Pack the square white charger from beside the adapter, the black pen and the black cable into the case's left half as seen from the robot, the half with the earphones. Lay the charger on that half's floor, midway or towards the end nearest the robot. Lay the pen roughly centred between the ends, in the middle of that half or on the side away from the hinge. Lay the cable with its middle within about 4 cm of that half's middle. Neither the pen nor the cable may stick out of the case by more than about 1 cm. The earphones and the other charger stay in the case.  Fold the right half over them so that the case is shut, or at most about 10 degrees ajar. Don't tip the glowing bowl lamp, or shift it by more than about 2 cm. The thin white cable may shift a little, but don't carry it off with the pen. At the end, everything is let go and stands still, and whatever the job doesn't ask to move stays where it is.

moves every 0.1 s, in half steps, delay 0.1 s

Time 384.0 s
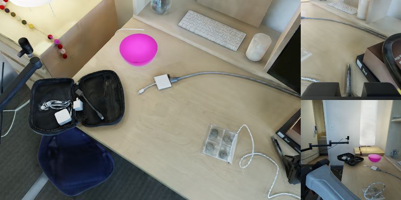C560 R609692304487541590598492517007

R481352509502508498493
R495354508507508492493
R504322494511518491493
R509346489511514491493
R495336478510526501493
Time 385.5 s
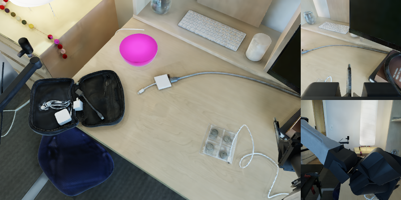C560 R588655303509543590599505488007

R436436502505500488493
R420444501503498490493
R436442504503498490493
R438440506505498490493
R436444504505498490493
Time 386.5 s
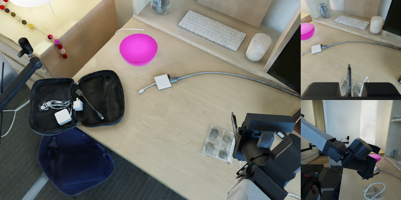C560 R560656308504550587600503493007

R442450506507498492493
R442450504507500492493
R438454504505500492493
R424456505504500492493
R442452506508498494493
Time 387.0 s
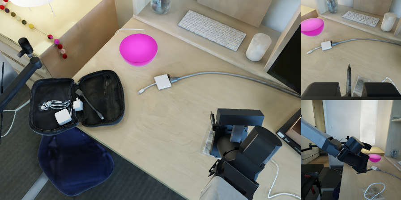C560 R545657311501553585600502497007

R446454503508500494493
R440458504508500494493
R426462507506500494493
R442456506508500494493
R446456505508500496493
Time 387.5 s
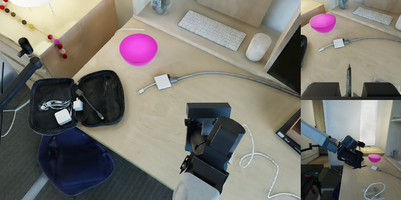C560 R530659314498557582600501502007

R442458506508502496493
R428462506508500496493
R444460505508500496493
R448458505508500496493
R444460505508502496493
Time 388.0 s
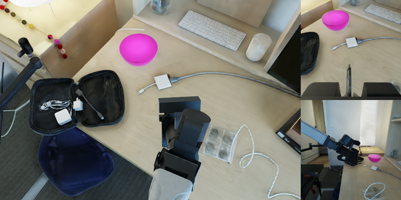C560 R517660316495559581600500505007

R428462506506500498493
R446462503508500500493
R450462503508502500493
R442466506506502500493
R426468509506500500493
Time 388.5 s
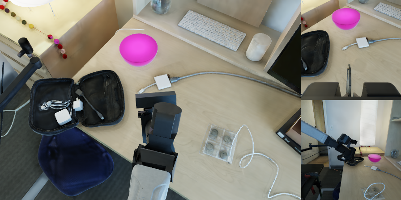C560 R503662319494562578600499508007

R444466505506500502493
R450470507506502502493
R446472509504502500493
R431474514504502500493
R447474515
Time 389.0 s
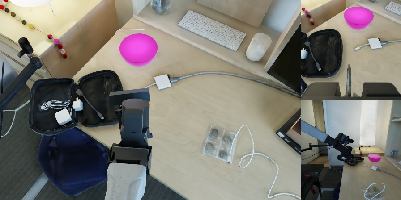C560 R490662320493563577599498511007

R449468521506502504493
R446462527506502504493
R430460532506500504493
R444458530508500504493
R446460527508502504493
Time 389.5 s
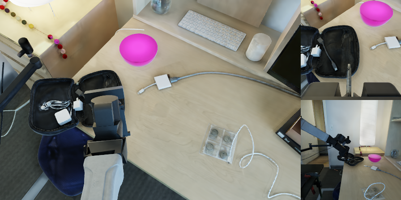C560 R473666321490568573599498516007

R442460530508502504493
R428462532508500504493
R444460528508500505493
R446460527506502506493
R440460530506502506493
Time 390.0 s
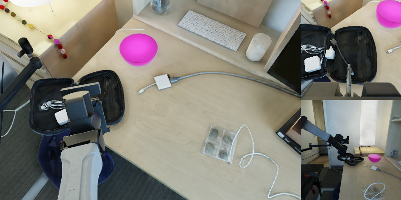C560 R460668324489570570598497519007

R424462535506500508493
R439460526508498507493
R442462528506500508493
R446460527506502508493
R440460532508500507493
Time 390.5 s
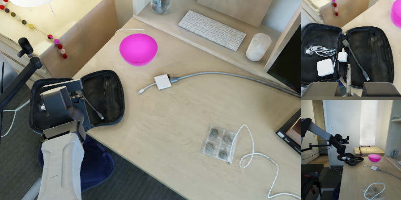C560 R449670326488573568598497521007

R443460526508500507493
R459458523508500507493
R469456524506502508493
R473456524506502508493
R473454524508502507493
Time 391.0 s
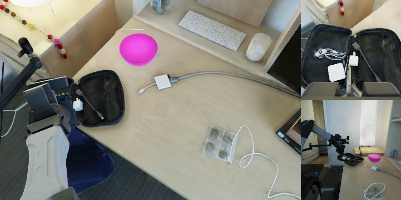C560 R438672329487574566597497523007

R473456520508500507493
R475456518508500507493
R477458519509500509493
R477458519508500507493
R481456517508500507493
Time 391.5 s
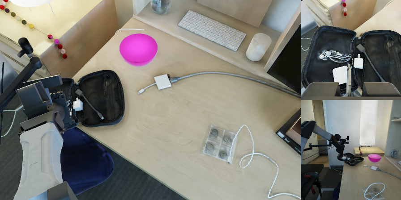C560 R435672329487574566597497523007

R485454517508502507493
R491454517509502509493
R493454516509502509493
R495456516508502507493
R495456516508500507493
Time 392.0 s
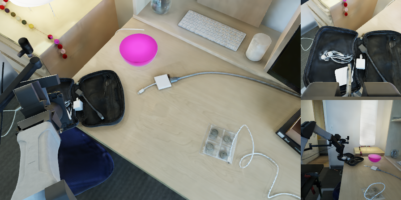C560 R433672330487575565597497523007

R495460514508500507493
R498470508506500506493
R498476504504500506493
R496476502504500504493
R496476502504500504493
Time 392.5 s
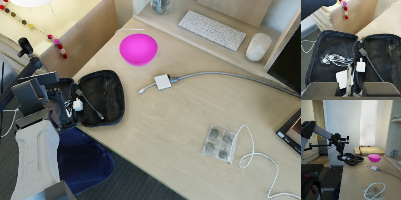C560 R432670331486573567597498523007

R498478502
R500480502
R500486500
R498494500
hold
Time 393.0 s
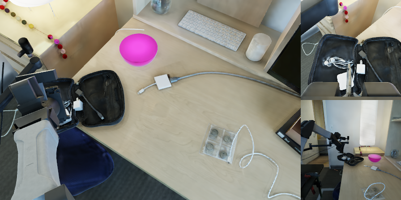C560 R432667332485571568597499523007

hold
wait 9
R495508512504500508493
R487514525511502515493
R480524533515504523493
R485552525511508523493
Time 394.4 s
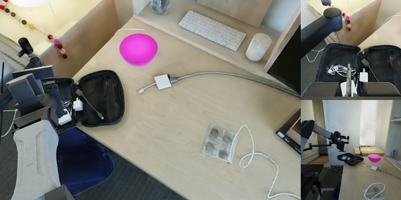C560 R428662337480563575597504523007

R489578519505508522493
R489592517501508522493
R487602517499508522493
R487606517499508522493
R485606515499506522493
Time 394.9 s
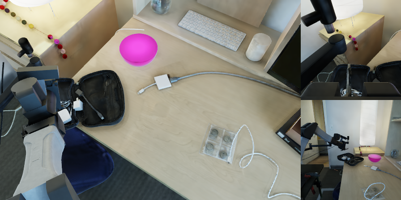C560 R421662346471542586595521522007

R485604513499506522493
R494598500493504512493
R497604488486502505493
R497600484488502501493
R493598484490500501493
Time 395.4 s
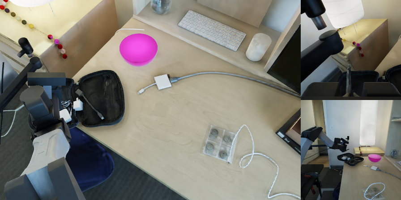C560 R417667351468531590592533522007

R499598482488500497493
R503598478484502495493
R503592476486500493493
R499588476488500495493
R499590476488500493493
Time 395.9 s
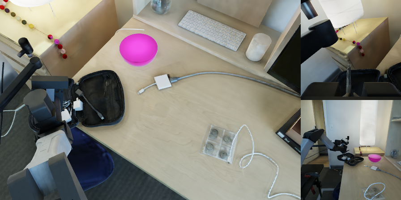C560 R416671352468529590591535521007

R498594474486500493493
R500592474486500493493
R503582476488502493493
R505574476488502493493
R507572478488502493493
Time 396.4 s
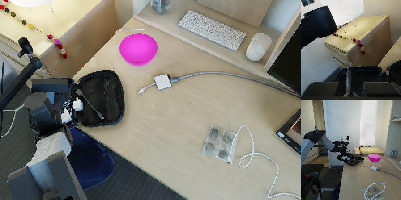C560 R415675352467530590591536522007

R509570477488502493493
R509570477488502493493
R509570477488502493493
R509564481490502493493
R505542488494502494493
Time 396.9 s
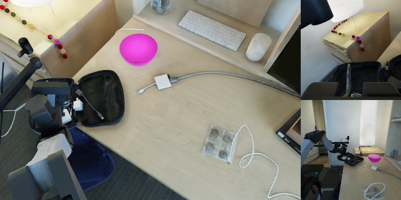C560 R415678351467532589591535521007

R504514496
R500494502
R500490504
R500492502
R498492502
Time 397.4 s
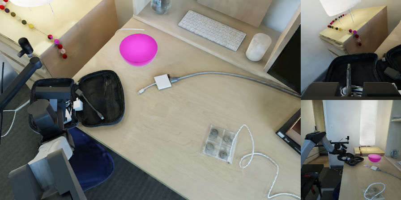C560 R416685349469536588592534519007

R498492502
R498492502
R498492502
R498492502
R498492502
R498492502
R498494502
R498494502
R498494502
R500494502
R500494502
R500494502
R500494502502498502515
R500494502502498502515
R500494500500498502514
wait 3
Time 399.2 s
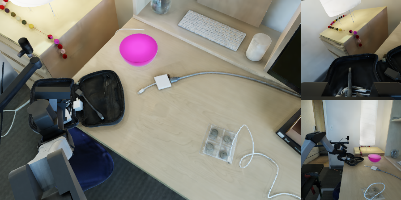C560 R416684349469535588592534519022

hold
hold
hold
hold
hold
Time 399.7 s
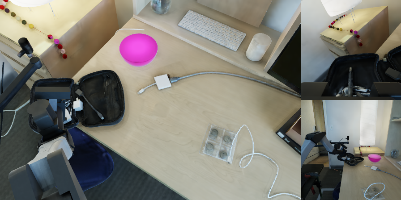C560 R415684349468536588592534520022

hold
hold
hold
hold
hold
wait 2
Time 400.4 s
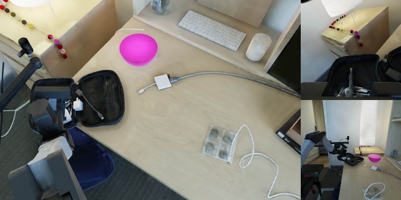C560 R415684349468535588592534520022

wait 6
R504492504502502500500
R510482505
R513470509506502502500
R515460511508502504500
R529460510506498500500
R540462506504494496500
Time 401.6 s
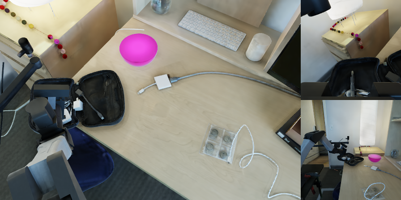C560 R415680349468534588592535520022

R560470496497484484500
R570478490493474476500
R575482485492468472505
R573482483494462472505
R569484480494460470505
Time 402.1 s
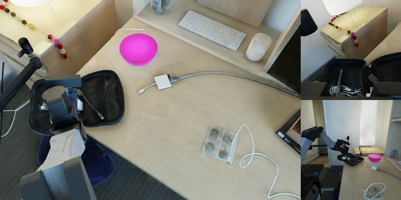C560 R428674348464542583592528526023

R565482480494456470500
R563478484496456470500
R562462496500456472500
R562446506506456474500
R559440514511458475500
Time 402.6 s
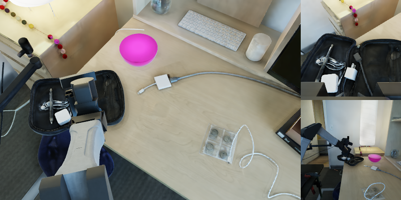C560 R444677339457563565589518542027

R541446520515466483500
R535454522515470485506
R531464514511472485506
R533466516509476485500
R531470522511480487500
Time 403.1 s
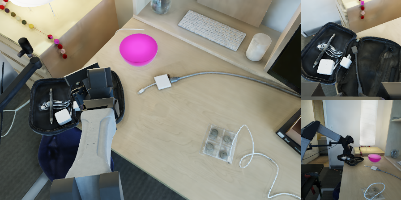C560 R454672337453570553580510558033

R526474524511484491500
R521482521509488491500
R519486519507488492500
R521486519505490492500
R521486521506490494500
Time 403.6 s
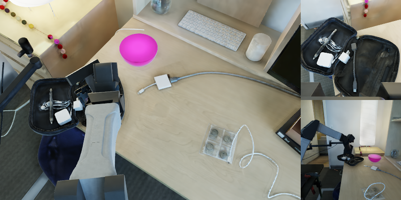C560 R459669336452573548575505566033

R523490523506490494500
R517496521506492496500
R511500523506494496500
R505506522504496498500
R505506522
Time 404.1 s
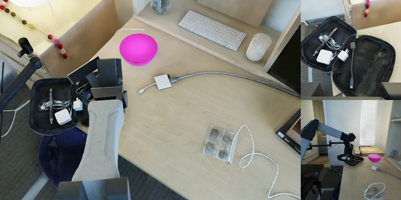C560 R461666336452574547572502569033

R505506520
R505508520
R505512516
R504518508
R502516504
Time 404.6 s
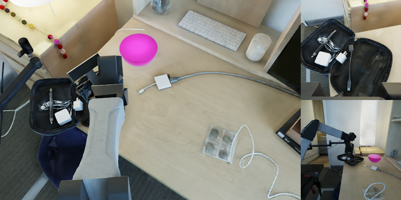C560 R461665338452573548572501570033

R500506504
R500498504
R500494502
hold
hold
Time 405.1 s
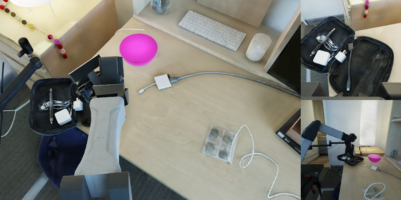C560 R462667338452574547572501570033

hold
R483516515502502502500
R464536530504504504500
R450556537502506504500
R442572532496508504500
R445562523494508502500
R459552519496508502500
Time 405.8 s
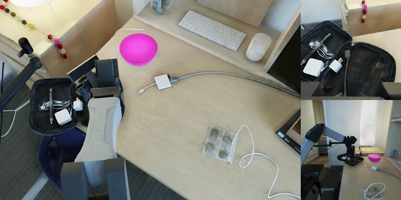C560 R456674346451570552572499569033

R471544518498510502500
R483532513498508500500
R486536505496506500500
R486536503496504498500
R486536501
